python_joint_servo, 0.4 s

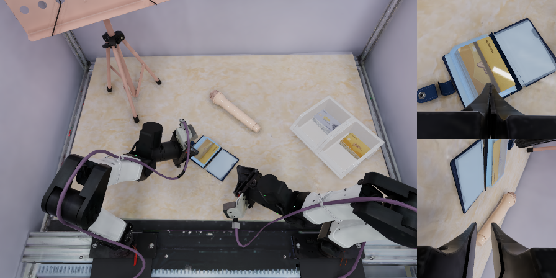R joints 60 78 12 38 10 -87, 216 -54 66, 56 68 -47, 30 37 88, 19. L joints -21 88 29 26 38 22, 295 94 59, 39 -81 -44, -90 -44 1, 0. Camera -158 15 962, 48 3 -87, 1 -100 -3
right.servo_j([1.051, 1.354, 0.202, 0.659, 0.166, -1.511])
right.gripper.move(0.019)
left.servo_j([-0.373, 1.529, 0.498, 0.457, 0.660, 0.377])
left.gripper.move(0.000)

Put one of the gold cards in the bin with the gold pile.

right.servo_j([0.995, 1.576, 0.271, 0.865, 0.099, -1.549])
right.gripper.move(0.018)
